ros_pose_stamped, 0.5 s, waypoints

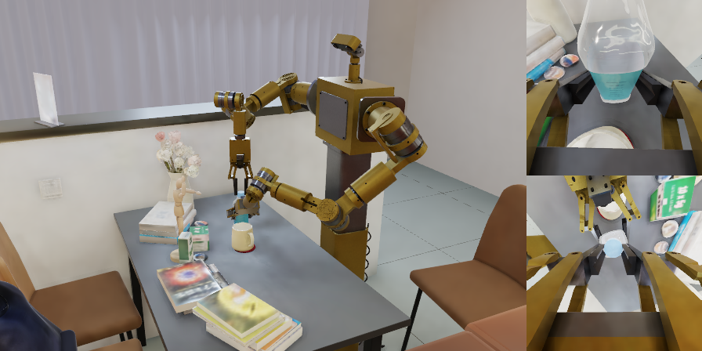R 399 -70 197, 0 1 -100, 94 -34 0, 28. L 400 -72 85, -11 -80 -60, -99 14 0, 59. Camera 936 1679 934, -32 -88 -34, -94 34 0
right_pose: {position: {x: 0.3993, y: -0.0696, z: 0.1971}, orientation: {x: -0.817, y: -0.576, z: -0.003, w: 0.003}}
right_gripper: {position: 0.0285}
left_pose: {position: {x: 0.4003, y: -0.0716, z: 0.0852}, orientation: {x: 0.586, y: -0.674, z: 0.297, w: 0.337}}
left_gripper: {position: 0.0593}

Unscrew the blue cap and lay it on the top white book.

right_pose: {position: {x: 0.4015, y: -0.0701, z: 0.2058}, orientation: {x: -0.482, y: -0.876, z: -0.007, w: 0.000}}
right_gripper: {position: 0.0000}
left_pose: {position: {x: 0.4017, y: -0.0719, z: 0.0855}, orientation: {x: 0.586, y: -0.673, z: 0.299, w: 0.339}}
left_gripper: {position: 0.0194}
